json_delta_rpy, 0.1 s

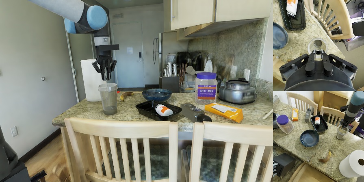R 510 -47 202, 0 0 -100, -92 39 0, 18. Camera -104 -578 331, 84 48 -26, 49 -87 -6

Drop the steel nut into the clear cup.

{"arm": {"grip": 0.06}}
